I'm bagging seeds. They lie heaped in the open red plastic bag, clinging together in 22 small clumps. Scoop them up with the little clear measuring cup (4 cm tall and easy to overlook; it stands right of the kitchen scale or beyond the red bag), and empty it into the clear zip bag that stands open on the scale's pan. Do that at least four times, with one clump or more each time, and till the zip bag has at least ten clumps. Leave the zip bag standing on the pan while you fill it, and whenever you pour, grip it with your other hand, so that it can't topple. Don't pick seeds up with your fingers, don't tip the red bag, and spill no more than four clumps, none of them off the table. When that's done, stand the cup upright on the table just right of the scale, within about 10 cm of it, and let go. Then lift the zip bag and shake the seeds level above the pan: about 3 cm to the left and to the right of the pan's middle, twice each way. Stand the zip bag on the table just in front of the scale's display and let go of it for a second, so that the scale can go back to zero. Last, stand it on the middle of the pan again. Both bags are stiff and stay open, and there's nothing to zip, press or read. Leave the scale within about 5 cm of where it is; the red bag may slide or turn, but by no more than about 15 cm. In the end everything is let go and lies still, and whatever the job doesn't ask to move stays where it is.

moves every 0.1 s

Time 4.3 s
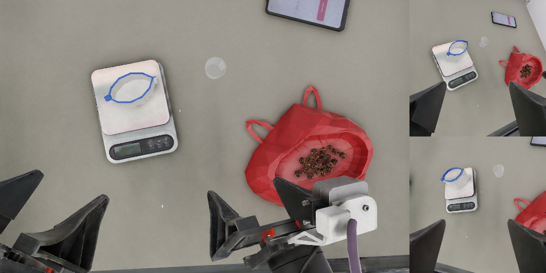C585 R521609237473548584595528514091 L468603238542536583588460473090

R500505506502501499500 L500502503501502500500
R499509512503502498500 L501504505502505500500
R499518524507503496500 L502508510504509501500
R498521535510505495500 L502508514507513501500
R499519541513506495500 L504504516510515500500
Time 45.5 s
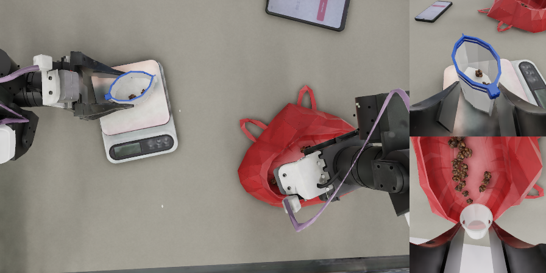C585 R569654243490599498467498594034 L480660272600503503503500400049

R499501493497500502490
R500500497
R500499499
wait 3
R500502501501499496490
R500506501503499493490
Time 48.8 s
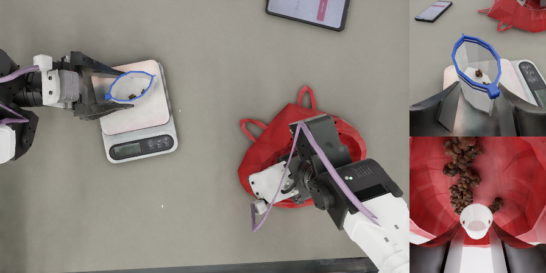C585 R569669241517598506462501592034 L480660272600503503503500400049

R498501498499497501490
R495503496499493502490
R493503494498490504490
R491502494498488505490
R490499495498487506490
R488499494498486507490
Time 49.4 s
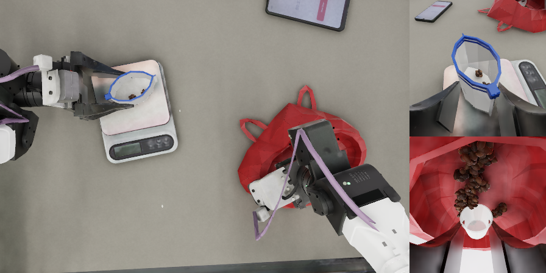C585 R569670240517598507454502589034 L480660272600503503503500400049

R486500493497487508490
R485500492497488509490
R484500491497493508490
R484500490497497507490
R483500489498501507490
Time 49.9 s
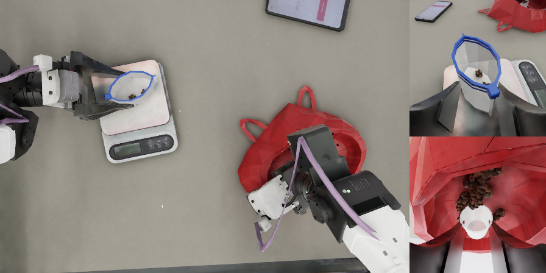C585 R566670239513599507447501585034 L480660272600503503503500400049

R484500488498503507490
R486500486497505507490
R486500485497506506490
R486500485497507506490
R486500484497507505490
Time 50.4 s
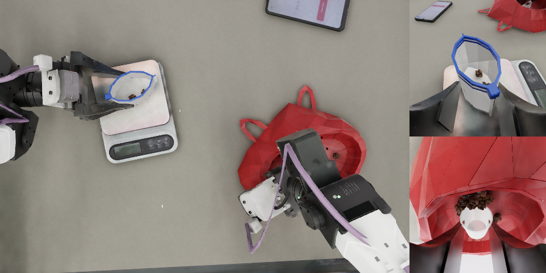C585 R562670237512599507451499587034 L480660272600503503503500400049

R487500485496507505490
R488500485496506505490
R488500486496506505490
R488500486496506505490
R488499487495506505490
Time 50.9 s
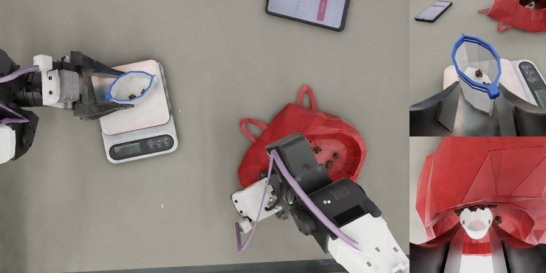C585 R559670235511599507457498590034 L480660272600503503503500400049

R488499488495506505490
R488499488495506505490
R486499488495506505490
R485499489495506505490
R485499490495506506490
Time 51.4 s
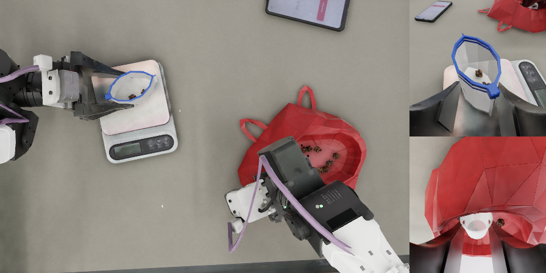C585 R557670233511599506463498593034 L480660272600503503503500400049

R486498492495505506490
R486498493495503506490
R485498493495502506490
R484497493495501507490
R485497493495501507490
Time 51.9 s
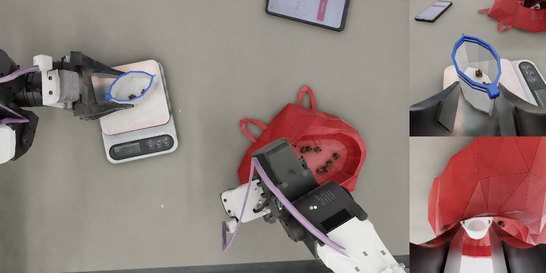C585 R555670232510599506466498594034 L480660272600503503503500400049

R485497493495501507490
R484496493495501507490
R483496493495500507490
R483496494495500508490
R483495495495500508490
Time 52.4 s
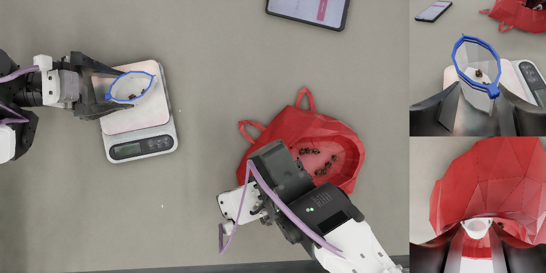C585 R553670231508600504466499594034 L480660272600503503503500400049

R483495495495500509490
R483495496495500509490
R483494496496500509490
R483494496496500509490
R483493497496500509490
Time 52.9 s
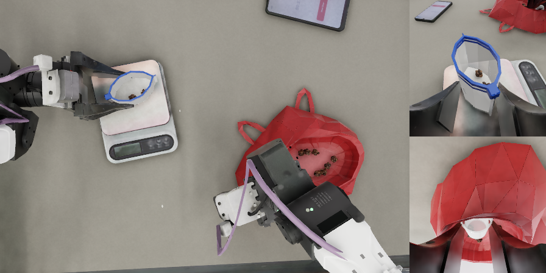C585 R551670231504600502466499594034 L480660272600503503503500400049

R483493497496500510490
R483492497496500510490
R483492497496500510490
R483492497496500511490
R483491496495500511490
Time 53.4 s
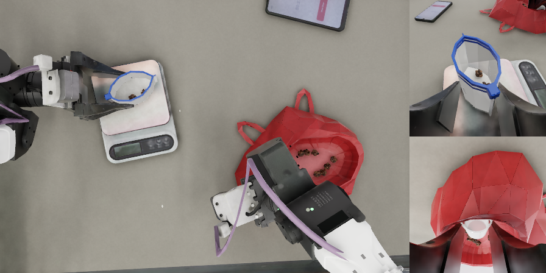C585 R549669230500600501467499594034 L480660272600503503503500400049

R484492496495500513490
R483492496494500515490
R483492497494500516490
R483491497494499518490
R481491497495499519490
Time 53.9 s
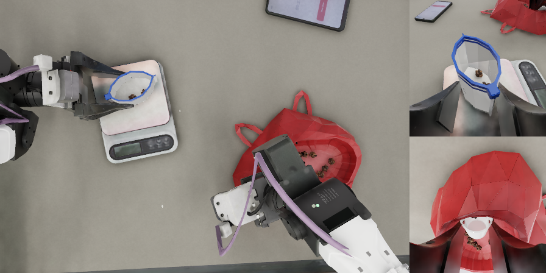C585 R548670229493600497468501595034 L480660272600503503503500400049

R480491497495498519490
R479490497495498520490
R480490497495498520490
R480490497495498521490
R479490497495498522490
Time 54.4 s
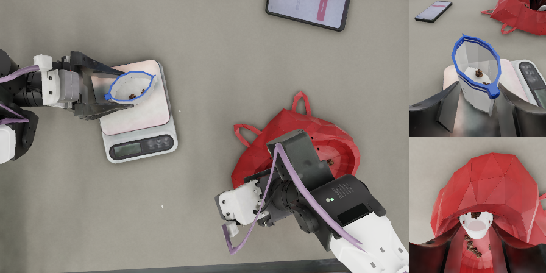C585 R547669229482598493469501595034 L480660272600503503503500400049

R478491497494497522490
R478491497494497522490
R478491496494497523490
R479491497494498523490
R480491497494499523490
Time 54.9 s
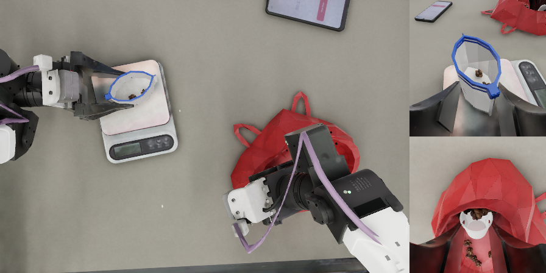C585 R545669229467594489469501595034 L480660272600503503503500400049

R482491497495500522490
R483491497495500522490
R484491497495500521490
R489490497495500521490
R493488498495500521490
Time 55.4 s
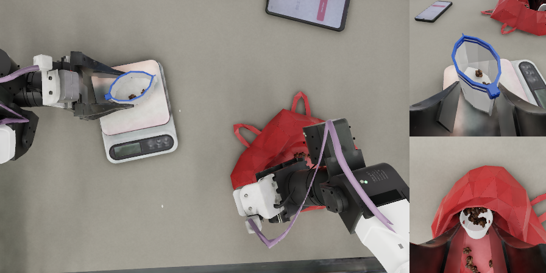C585 R543668229452587485472501596034 L480660272600503503503500400049

R495485499495502522490
R497482499495503522490
R497474500496504522490
R497466502497505522490
R495468503499503518490
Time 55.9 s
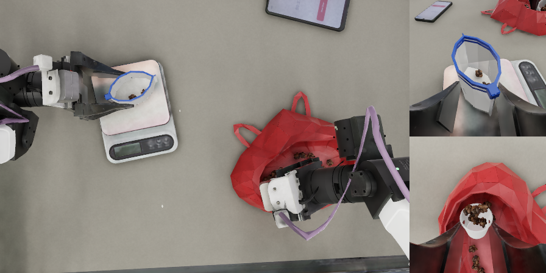C585 R546666228439578483477503597034 L480660272600503503503500400049

R492473504500502515490
R490480501501500511490
R491482502501500510490
R492483504502501508490
R492484504502501508490
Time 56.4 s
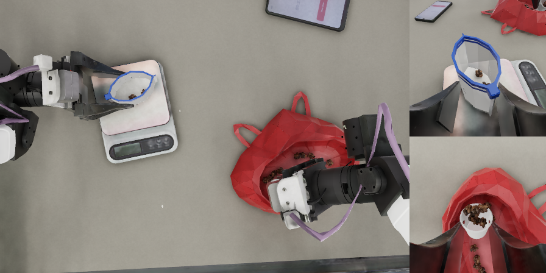C585 R546663228434573482477503597034 L480660272600503503503500400049

R493485505502501507490
R495488504502501506490
R497491503502501504490
R498495501
hold
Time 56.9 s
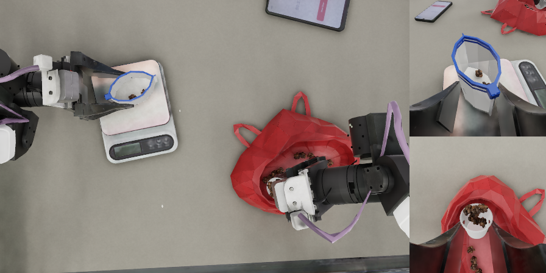C585 R544659229429569484478500598034 L480660272600503503503500400049

hold
R501502500
R501502500
R501502500
R501502500
R501502500
R501502500
R501502500
R501502500
R501498500
R501493500500501501490
R497482503502502504490
R493471507503503507490
R483466516505505510490
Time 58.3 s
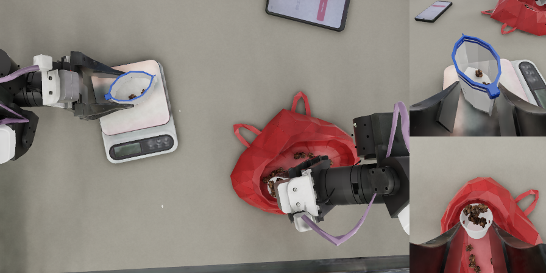C585 R543655230427568487480497598034 L480660272600503503503500400049

R473467523505506513490
R470474522503506513490
R465479527504505513490
R462480532505505513490
R460480537506505513490
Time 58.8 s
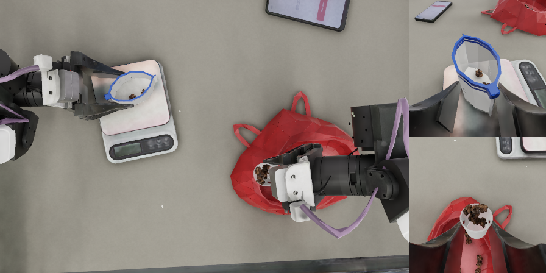C585 R534647237420559494486491599034 L480660272600503503503500400049

R468483532505504511490
R468485533505505510490
R466486534506505510490
R461484538507505510490
R467486532506503508490
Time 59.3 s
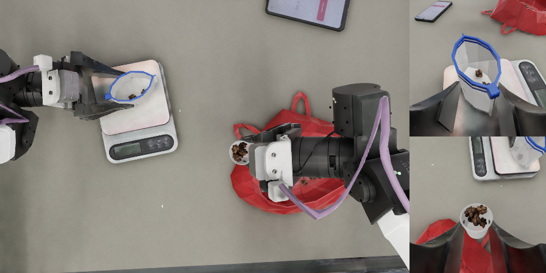C585 R523644246415552501492485599034 L480660272600503503503500400049

R468487534509503505490
R466486537512503503490
R461486540514503501490
R470489536513504499490
R472491539514505497490
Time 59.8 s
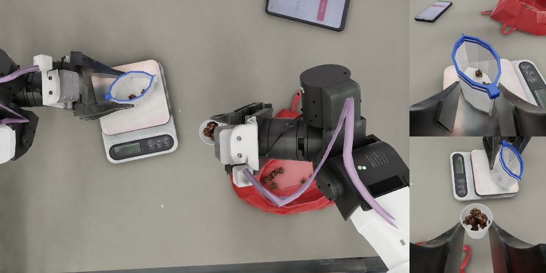C585 R511640254413549506493476597034 L480660272600503503503500400049

R472491541516506495490
R465490546518506493490
R471492538516505494490
R473492539516506493490
R474493541518507492490
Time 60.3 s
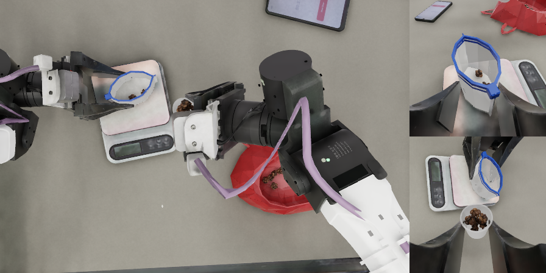C585 R501638264417554515493464593034 L480660272600503503503500400049

R471491543519506492490
R467494540521505489490
R470498539522505486490
R476500536524504483490
R481501532524504481490
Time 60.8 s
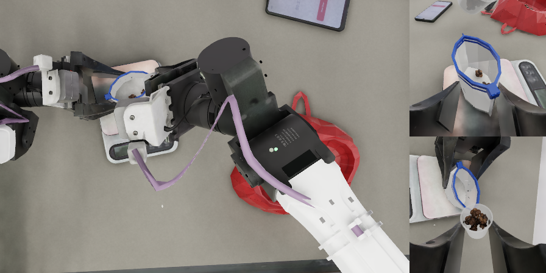C585 R490638272424561525489450586034 L480660272600503503503500400049

R489502525524504479490
R494501520523504478490
R498501516523504478490
R499500514523503477490
R500500513523503477490
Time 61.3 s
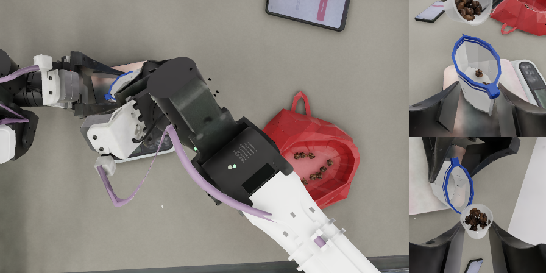C585 R486641275441570541473435571034 L480660272600503503503500400049

R500501512523503477490
R500501511523503477490
R500500511523504477490
R500499510523504477490
R500498510523504478490
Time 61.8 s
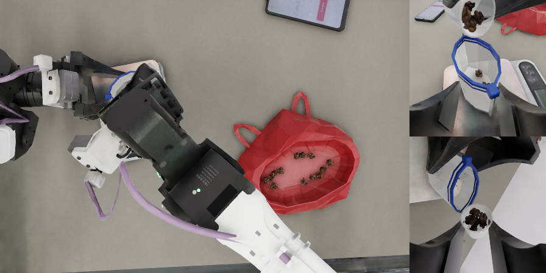C585 R485642274459573555454432557034 L480660272600503503503500400049

R500495510524504478490
R500493510525504479490
R500492509525504478490
R500493507524504478490
R501495506524504477490
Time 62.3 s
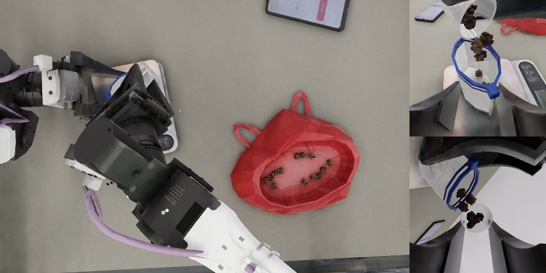C585 R483641275475567570437434540034 L480660272600503503503500400049

R502495505524504477490
R502494504523504478490
R502493503523505479490
R502492503520505483490
R503493502517505487490
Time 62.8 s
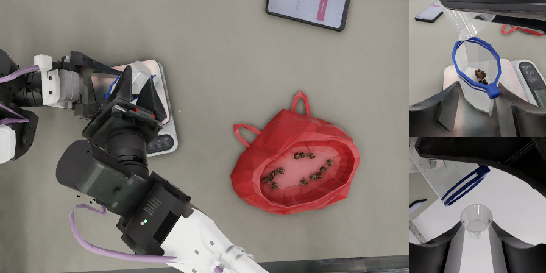C585 R482640275487557581423443527034 L480660272600503503503500400049

R505494502513505492490
R505495502510505495490
R504497501508504497490
R503499500507504498490
R503500499506504499490
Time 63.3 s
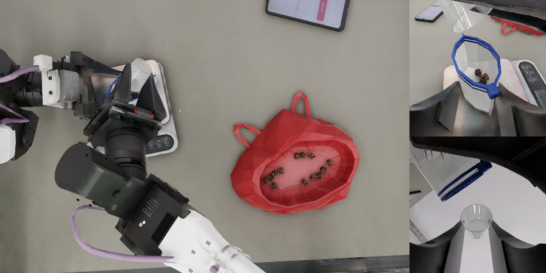C585 R483639276491551586419446524034 L480660272600503503503500400049

R503501499505504499490
R502500500504503500490
R501498501503502500490
R501497501
R501498500
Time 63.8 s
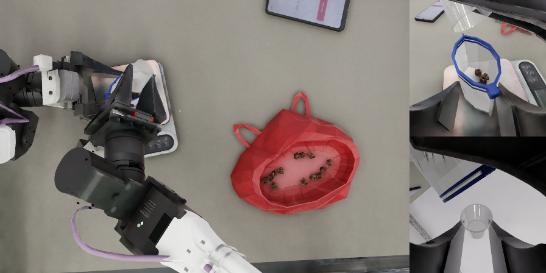C585 R483639276494547588420445524034 L480660272600503503503500400049

hold
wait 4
R501499499497499502490
R503497498496499504490
R509493495492499509490
R515489492488500514490
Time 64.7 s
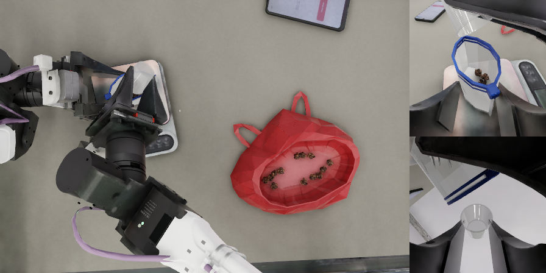C585 R484641275493550586420446525034 L480660272600503503503500400049

R527486486483502517490
R537483483480505519490
R547490481479507516490
R550502478478508512490
R546511476478508508490
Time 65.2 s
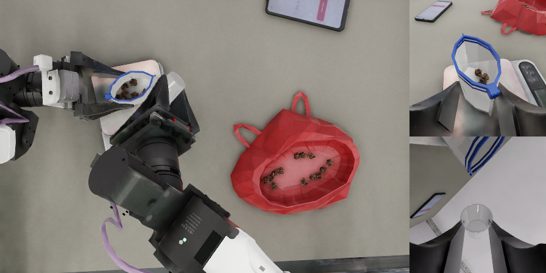C585 R497636269489564576431440540034 L480660272600503503503500400049

R544516475478508506490
R545514474478508506490
R545511475479508506490
R547507474479508507490
R546506473479508507490
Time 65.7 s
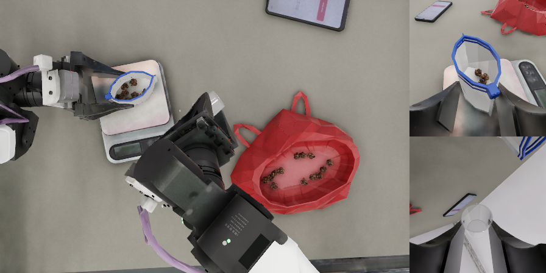C585 R512641263493579561438448559034 L480660272600503503503500400049

R544508472479508506490
R544510471479508506490
R544511470478508506490
R543511470479508506490
R543509469478508506490
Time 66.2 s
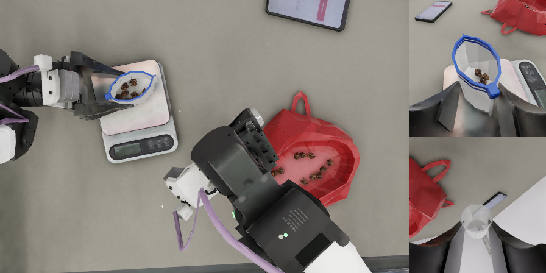C585 R529643257495589545446460574034 L480660272600503503503500400049

R543509467478508506490
R541509467478507506490
R542510465478507506490
R541510465478506507490
R538509465478505507490
